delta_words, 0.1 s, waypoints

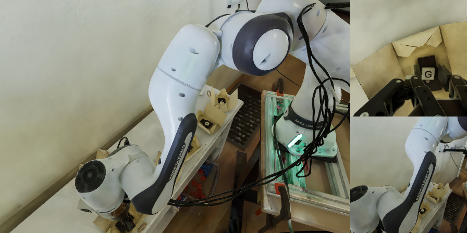R -169 737 187, 2 100 1, 64 -1 -77, 32. Camera 764, 0 75 66, 100 0 0

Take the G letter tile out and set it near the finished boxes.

R left 4 down 7 near 4 tipnear 1 cw 1 tipleft 1 open 1
